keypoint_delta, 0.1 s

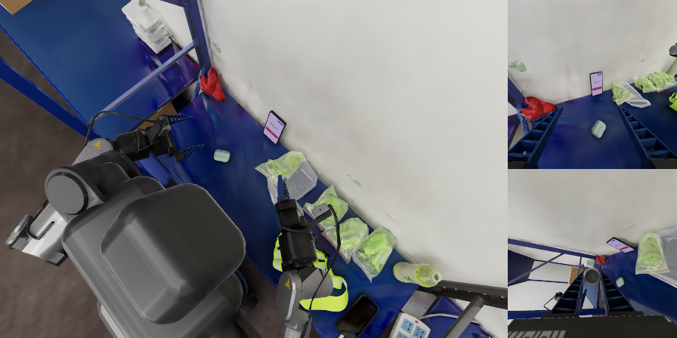R 79 811 200, -14 20 97, 35 93 -14, 29. L -191 877 380, 88 26 39, 41 0 -91, 101. Camera 1104, 0 96 28, 100 0 0

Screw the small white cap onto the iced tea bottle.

R455463508485483491459431505
